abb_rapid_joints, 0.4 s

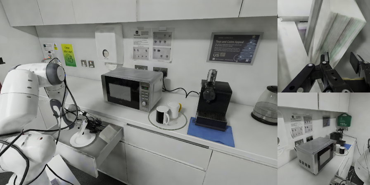R joints 49 40 -2 -120 -81 121 65, 491 256 -140, 67 -55 -50, -40 30 -87, 44. Camera 38 -539 580, 67 61 -42, 67 -74 -1
MoveAbsJ [49.5,39.8,-2.2,-119.8,-80.6,121.2,65.2], vmax, fine, tool0;
g_MoveTo 43.6;

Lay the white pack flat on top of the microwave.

MoveAbsJ [51.9,43.1,-3.0,-118.2,-81.2,114.5,58.4], vmax, fine, tool0;
g_MoveTo 44.1;
